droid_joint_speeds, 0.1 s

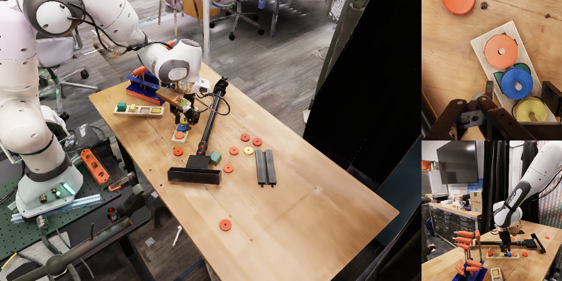R joints -5 17 2 -130 -5 136 -16, 486 -38 29, -20 -6 -98, -30 95 1, 53. Camera 82 -814 862, 39 56 -73, 82 -57 0

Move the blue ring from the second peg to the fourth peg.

[-0.01, 0.00, 0.00, 0.00, 0.02, -0.01, -0.01, 0.41]
